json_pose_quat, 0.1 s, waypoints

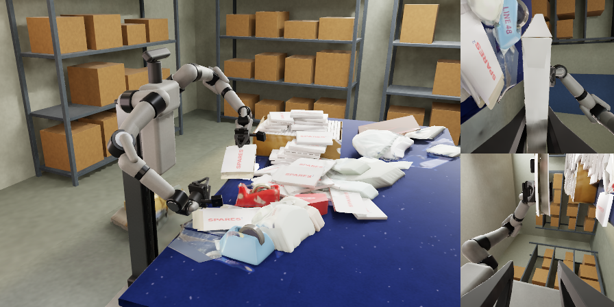R 294 -174 196, 9 96 25, 3 25 -97, 40. L 348 98 265, 20 -94 -26, -5 -28 96, 17. Camera 896 -1603 891, -31 89 -34, 94 33 0
{"right": {"position": [0.294, -0.174, 0.196], "rotation": [0.791, -0.610, 0.027, -0.040], "gripper": 0.040}, "left": {"position": [0.348, 0.098, 0.265], "rotation": [0.599, 0.794, 0.039, 0.096], "gripper": 0.017}}

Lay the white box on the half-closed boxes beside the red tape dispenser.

{"right": {"position": [0.293, -0.175, 0.196], "rotation": [0.790, -0.611, 0.032, -0.041]}, "left": {"position": [0.372, 0.149, 0.265], "rotation": [0.599, 0.788, 0.067, 0.128], "gripper": 0.014}}
